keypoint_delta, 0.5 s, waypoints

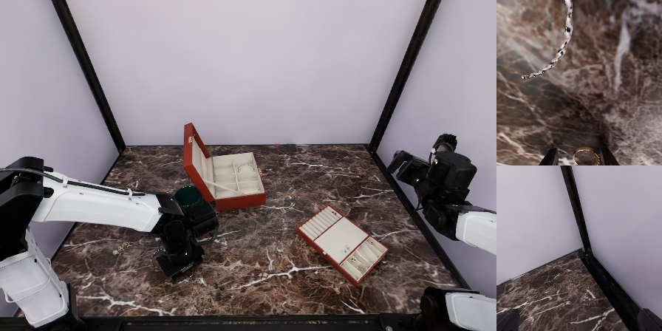R 464 429 523, 31 18 93, 90 25 -35, 96. L -169 638 310, -1 100 -1, 75 2 66, 34. Camera 652, 0 65 76, 100 0 0

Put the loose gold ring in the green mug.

R500500500 L503500501490500490515502513
